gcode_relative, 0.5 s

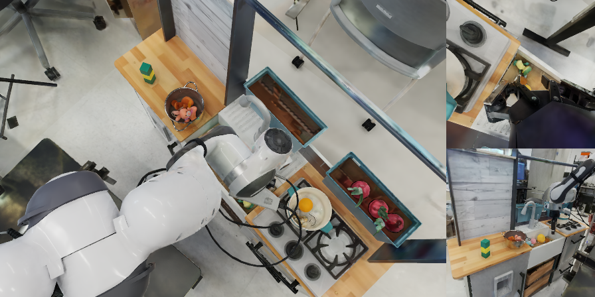R 616 -205 16, -18 2 -98, -42 90 10, 60. Camera 422 -280 1064, 22 19 -96, 66 -75 0

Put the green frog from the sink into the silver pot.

G91 G1 X0.8 Y-2.2 Z-51.8 A0.6 B1.3 C-0.1 S59.0
